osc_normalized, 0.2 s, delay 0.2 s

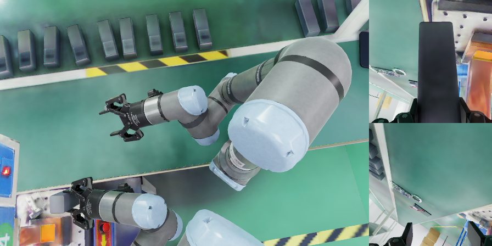R 430 -62 175, 74 43 -51, -67 53 -53, 71. L 418 186 165, 80 29 -52, -47 85 -25, 50. Camera 107 63 1045, 12 -25 -96, -90 -44 0

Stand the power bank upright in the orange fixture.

[0.000, 0.000, 0.000, 0.000, 0.000, 0.000, -0.60, 0.081, 0.131, -0.034, 0.024, 0.016, 0.005, 0.77]
